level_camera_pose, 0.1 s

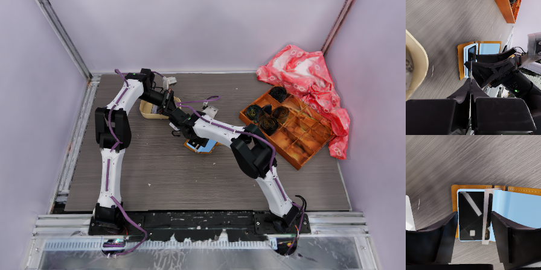R -33 935 517, 22 82 53, 85 11 -52, 58. L -119 875 586, 86 51 -11, 46 -84 -28, 1. Camera 966, -1 87 49, 100 2 0
R492734379522582553585511448058 L470719397586551489546416472001

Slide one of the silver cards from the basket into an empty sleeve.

R492733379514581558583522449056 L470719397586551489546416472000
